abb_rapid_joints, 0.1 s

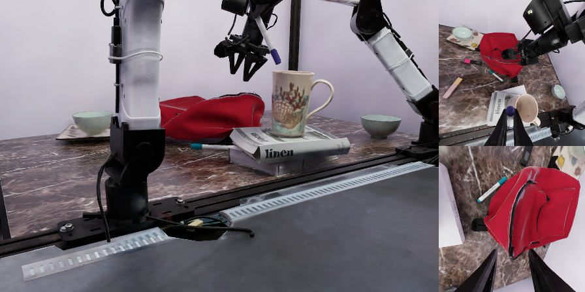R joints 53 129 140 -81 8 -55, 343 -37 195, 31 16 -94, 92 19 34, 49. L joints -90 95 112 -84 -47 -82, 126 69 336, 73 -26 -63, -10 -95 28, 11. Camera -552 563 269, 83 -49 -25, -51 -86 -1
T_ROB_R: MoveAbsJ [52.6,129.5,139.5,-80.8,8.4,-54.5], vmax, fine, tool0;
T_ROB_R: g_MoveTo 49.5;
T_ROB_L: MoveAbsJ [-90.0,95.1,112.0,-84.4,-47.2,-81.6], vmax, fine, tool0;
T_ROB_L: g_MoveTo 11.0;

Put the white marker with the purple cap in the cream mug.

T_ROB_R: g_MoveTo 50.1;
T_ROB_L: MoveAbsJ [-91.3,99.8,117.7,-80.5,-54.9,-71.7], vmax, fine, tool0;
T_ROB_L: g_MoveTo 6.5;
